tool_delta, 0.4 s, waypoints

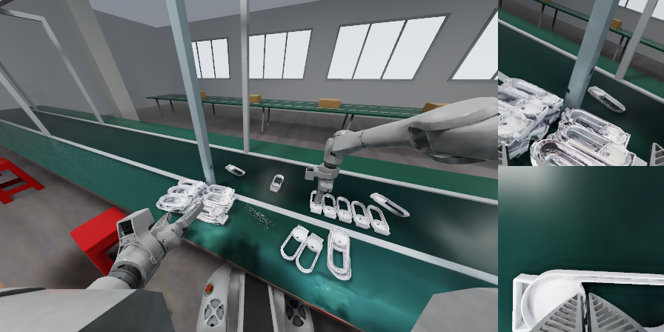R 376 593 543, 0 100 0, 34 0 94, 4. L -229 404 332, 2 35 94, 95 -30 10, 119. Base. Camera 611, 0 55 84, 100 0 0

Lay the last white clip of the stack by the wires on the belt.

R504502500500500499521 L500500500500500500501 B499500499
